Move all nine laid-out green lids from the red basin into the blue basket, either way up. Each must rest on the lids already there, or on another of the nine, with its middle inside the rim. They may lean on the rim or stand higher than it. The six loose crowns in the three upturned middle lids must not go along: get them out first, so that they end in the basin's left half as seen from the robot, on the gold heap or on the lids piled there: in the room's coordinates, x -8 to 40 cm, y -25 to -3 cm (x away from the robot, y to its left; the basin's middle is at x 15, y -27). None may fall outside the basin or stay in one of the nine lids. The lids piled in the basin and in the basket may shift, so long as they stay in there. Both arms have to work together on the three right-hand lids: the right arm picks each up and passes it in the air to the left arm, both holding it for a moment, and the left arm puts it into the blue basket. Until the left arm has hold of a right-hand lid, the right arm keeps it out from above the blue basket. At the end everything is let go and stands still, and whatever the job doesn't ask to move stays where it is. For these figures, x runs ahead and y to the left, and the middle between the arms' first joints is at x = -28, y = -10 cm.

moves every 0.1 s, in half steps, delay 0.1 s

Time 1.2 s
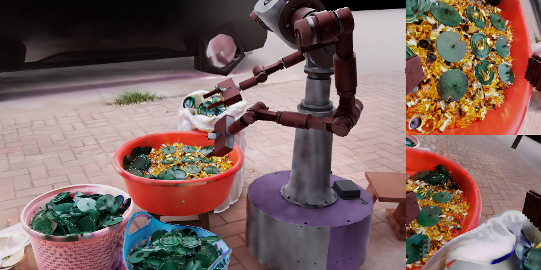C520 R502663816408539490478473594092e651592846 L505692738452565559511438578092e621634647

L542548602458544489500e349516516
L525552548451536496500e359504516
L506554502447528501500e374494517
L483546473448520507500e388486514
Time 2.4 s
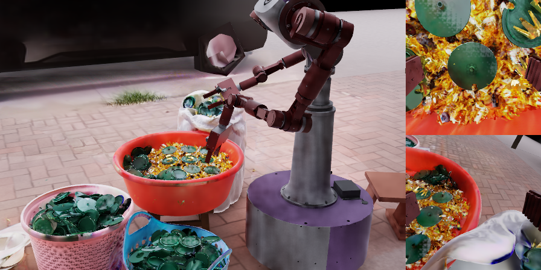C520 R502663816408539490478473594092e651592846 L507710746472595513541500591092e569634654

L497500498
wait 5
L500512500503500502460
L501522498506500505460
L504522498508500506462
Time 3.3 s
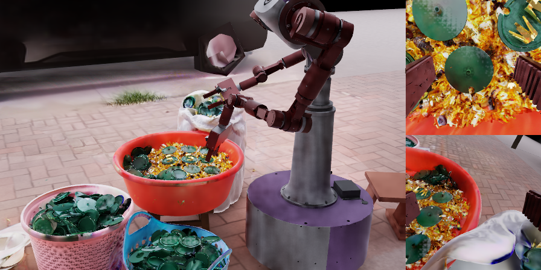C520 R502663816408539490478473594092e651592846 L507712747470594516541497591057e569634653

L505524494507500508475e495508466
L505526494507500508491e490506466
L502526494507502508500
L502524494508500506500
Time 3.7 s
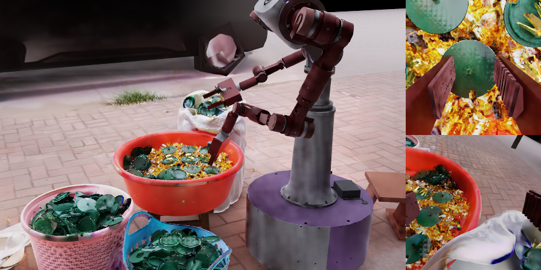C520 R502663816408539490478473594092e651592846 L508717746466592520541495591034e570636648

L504524495506500505500
L502524497
L500522503
L499512502500500500467e485496497
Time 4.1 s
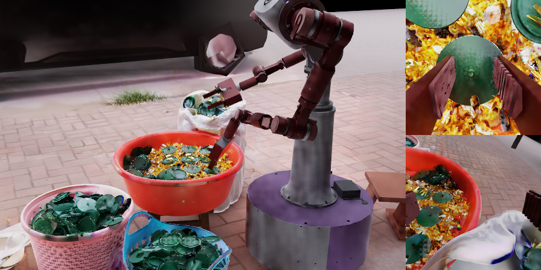C520 R502663816408539490478473594092e651592846 L508722746463590524541493591034e571637644

L500502500500500500467e486498495
L498500499500500500489
L500500500500500500495
L500500500500500500495
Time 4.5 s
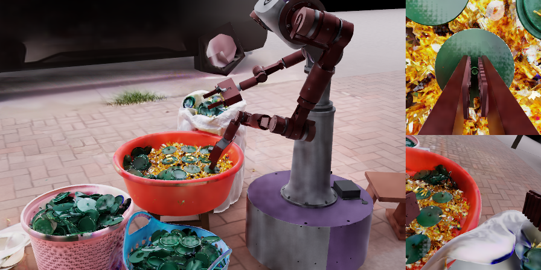C520 R502663816408539490478473594092e651592846 L508723746463590524541493591006e570636644

L502500501500500500495
L501480496
L499458492
L495444474500498500495
L490438453499496502495
L488430439499490502495
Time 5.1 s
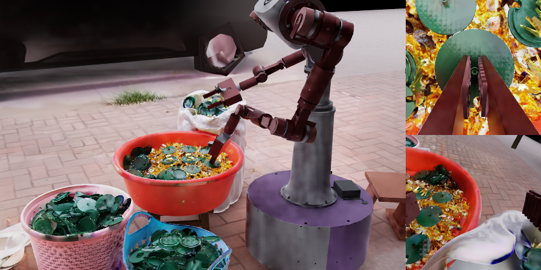C520 R502663816408539490478473594092e651592846 L507711741462590523540493591006e570637638

L487426426497486500495e493502445
L485426422496486499495e491500449
L484426421496488499495
L487424423497488500495
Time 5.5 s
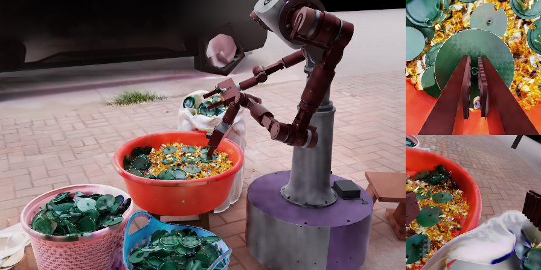C520 R502663816408539490478473594092e651592846 L504695724460590517531495595006e569638628

L486424425499486502495
L484426424497486500495
L486426425497486500495
L484426424497486500495
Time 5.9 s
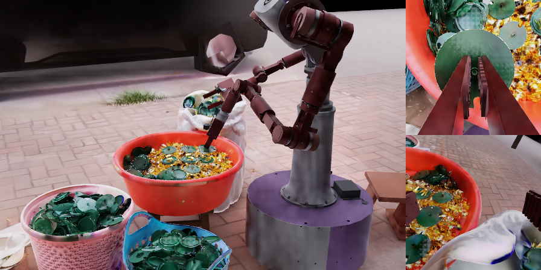C520 R502663816408539490478473594092e651592846 L501679708458590511520497598006e569637621

L487426423497488500495
L487436436497490500495
L489446447498490499495
L495472474e505502504
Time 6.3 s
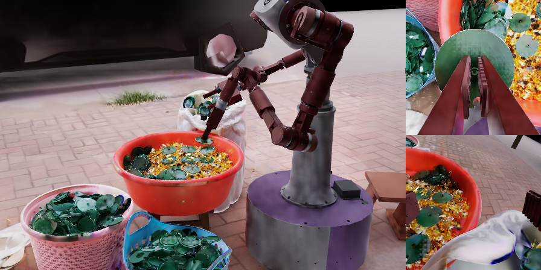C520 R502663816408539490478473594092e651592846 L499666695458591506513499599006e568637617

L499494494e511504505
hold
hold
hold
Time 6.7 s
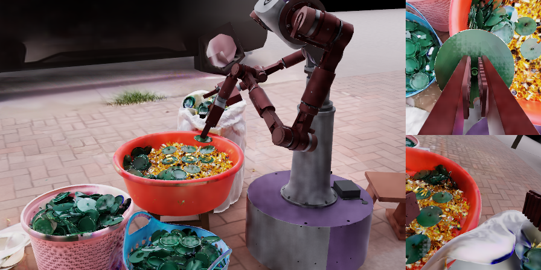C520 R502663816408539490478473594092e651592846 L498664691458591505511500599006e569637616

L492512494e504500495
L475542477500498497495e511502485
L457580451498496493495e519502474
L444616421497494490495e527502463
L436640391498492489495e534500453
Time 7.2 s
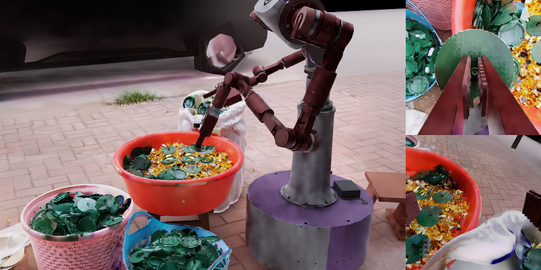C520 R502663816408539490478473594092e651592846 L491676685461592504510500600006e571637613

L439656356500488490495e538498448
L453660331502486491495e542496446
L468652313500484493495e541494448
L486634316499484494495e536492454
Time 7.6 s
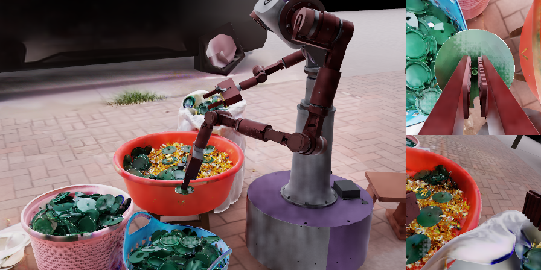C520 R502663816408539490478473594092e651592846 L478713648468595501500499600006e580636601

L500608331500484497495e533492462
L506578363500486500495e527492470
L510546415498492499495e516496482
L506516468e505498494
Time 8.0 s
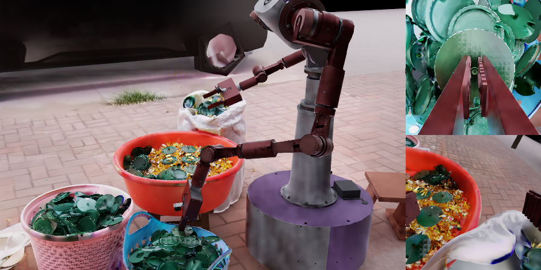C520 R502663816408539490478473594092e651592846 L478730620469595497491500600006e585635595

L501502496
hold
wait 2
L500508500
L500516500
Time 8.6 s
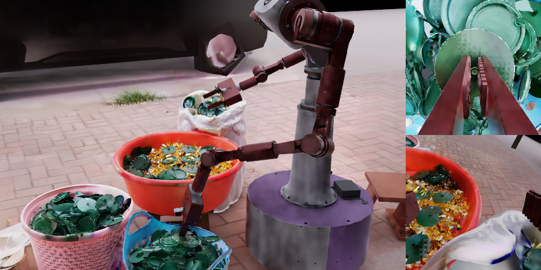C520 R502663816408539490478473594092e651592846 L478732617469595496490501599006e586635593

L500516500
L500514500
L500508500500500500535
L500502500500500500535
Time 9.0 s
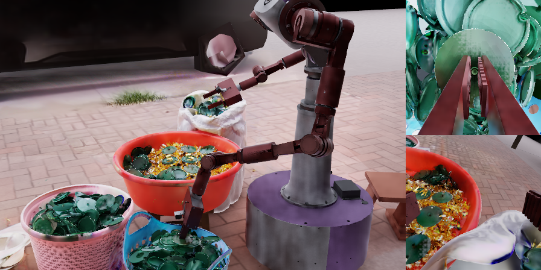C520 R502663816408539490478473594092e651592846 L479735617470595497490500599023e586635594

L499500502500500500518
hold
hold
hold
L500480507500500500515
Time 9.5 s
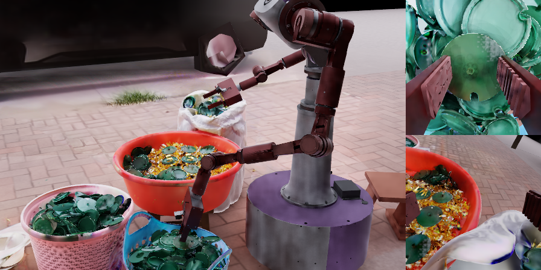C520 R502663816408539490478473594092e651592846 L479735618470595497490500599040e586635594

L501462513500500500515
L501454536502504501500
L499448559500508503500
L498444573502516504500
